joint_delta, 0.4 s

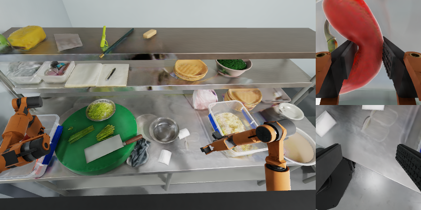R joints 114 -76 -93 -114 27 114 -12, 387 -269 178, 34 18 -92, 46 -89 0, 72. L joints -127 -82 70 -45 16 81 -77, 523 665 20, -1 18 -98, 100 10 0, 31. Torso joints 54. Base. Camera 58 1 853, 66 -4 -75, -3 -100 2

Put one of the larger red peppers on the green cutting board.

L504498500485499510502494 B500500500
